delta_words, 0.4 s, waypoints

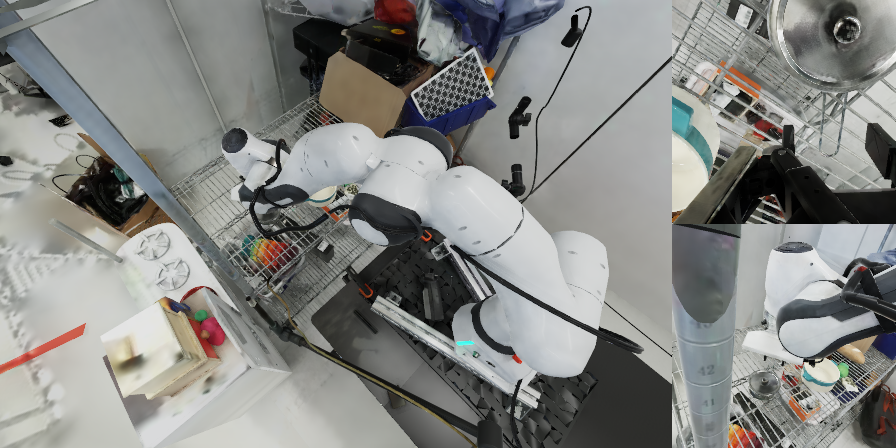R -224 896 600, 5 97 25, -99 2 12, 56. Camera 961, 0 89 46, 100 0 0

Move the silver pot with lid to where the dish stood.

R left 6 down 44 away 8 tipaway 4 tipleft 1 close 1
